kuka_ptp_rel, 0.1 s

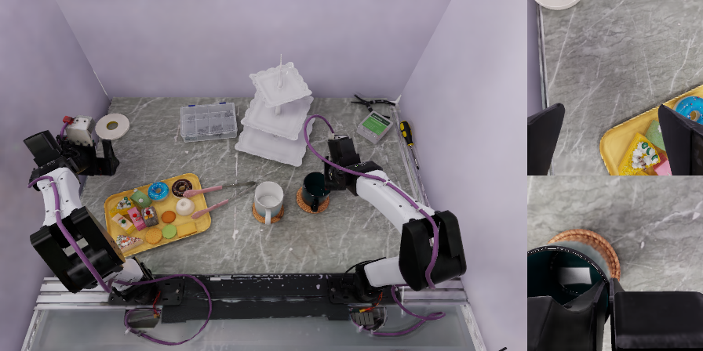R joints 17 79 49 -27 8 12, 307 -230 83, 56 2 -83, 3 -100 0, 6. L joints 36 80 59 -23 33 28, 342 454 160, 80 -9 -59, -11 -99 1, 90. Camera -183 4 944, 52 -3 -86, -1 -100 2

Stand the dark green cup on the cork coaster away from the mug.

R: PTP_REL {A1 -0.01, A2 -0.18, A3 0.95, A4 -1.58, A5 -0.13, A6 0.08}
R: GRIP(35.5)
